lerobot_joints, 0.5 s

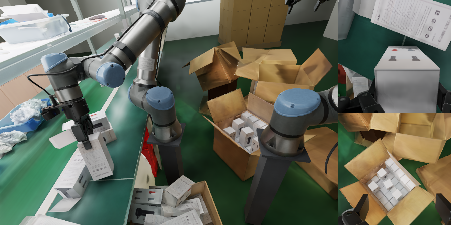R joints -72 -54 -111 -76 82 15, 376 -311 1176, 51 1 -86, 0 -100 -1, 88. L joints -300 -66 -139 -56 107 27, -249 456 900, -27 -18 -95, 79 52 -32, 70. Camera -566 5 1314, 76 29 -59, 26 -96 -13
{"right_j1.pos": -72.5, "right_j2.pos": -53.6, "right_j3.pos": -111.3, "right_j4.pos": -75.5, "right_j5.pos": 82.0, "right_j6.pos": 14.6, "right_grip.pos": 100, "left_j1.pos": -299.7, "left_j2.pos": -66.1, "left_j3.pos": -138.7, "left_j4.pos": -56.4, "left_j5.pos": 106.9, "left_j6.pos": 27.4, "left_grip.pos": 80}

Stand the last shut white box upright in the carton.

{"right_j1.pos": -72.5, "right_j2.pos": -53.6, "right_j3.pos": -111.3, "right_j4.pos": -75.5, "right_j5.pos": 82.0, "right_j6.pos": 14.6, "right_grip.pos": 100, "left_j1.pos": -300.3, "left_j2.pos": -65.3, "left_j3.pos": -137.7, "left_j4.pos": -57.9, "left_j5.pos": 108.0, "left_j6.pos": 26.8, "left_grip.pos": 80}
